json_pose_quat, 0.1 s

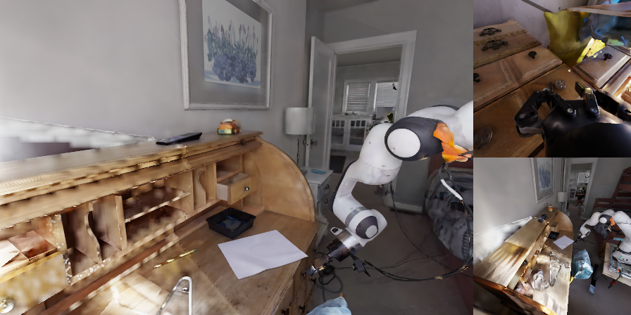R 587 -39 -92, 43 63 -65, -26 77 58, 62. Camera 167 679 543, 75 -63 -21, -64 -76 -1
{"arm": {"position": [0.587, -0.039, -0.092], "rotation": [0.257, -0.051, 0.906, 0.333], "gripper": 0.062}}

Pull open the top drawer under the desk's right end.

{"arm": {"position": [0.595, -0.034, -0.103], "rotation": [0.250, -0.046, 0.912, 0.323]}}
